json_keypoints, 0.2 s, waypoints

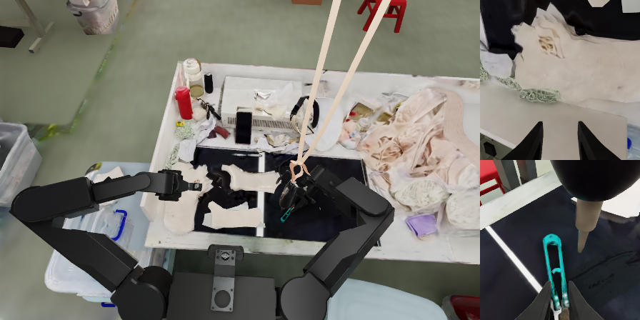R 380 -238 13, -60 60 -52, 71 71 0, 15. L 363 204 182, 43 0 -90, -90 1 -43, 29. Camera -104 -29 1082, 55 1 -83, 6 -100 2
{"right": {"points": [452.0, -310.3, 75.5, 367.7, -250.1, 12.5, 392.5, -225.5, 12.6]}, "left": {"points": [312.2, 204.6, 290.2, 341.4, 204.6, 171.3, 385.5, 204.2, 192.1]}}

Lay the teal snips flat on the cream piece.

{"right": {"points": [451.0, -309.7, 75.2, 371.4, -244.7, 12.4, 385.5, -230.5, 12.5]}, "left": {"points": [312.1, 204.6, 290.1, 340.8, 204.5, 171.0, 385.7, 204.1, 192.2]}}
